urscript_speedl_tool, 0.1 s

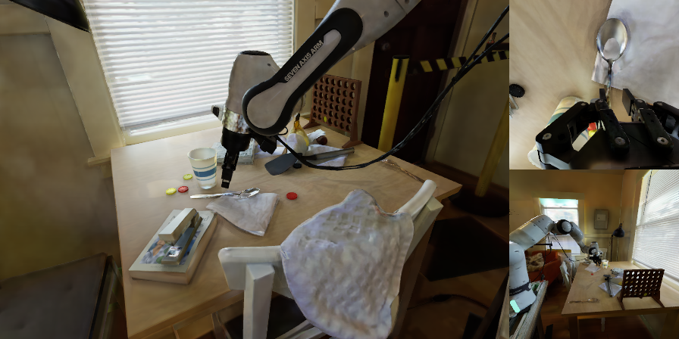R -101 384 659, -28 96 7, -8 5 -100, 30. Camera 441, -3 47 88, 100 6 0

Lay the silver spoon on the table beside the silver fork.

speedl(in_tool([-0.016, 0.004, 0.003, 0.00, 0.03, -0.06]), a=5)
rq_move(167)
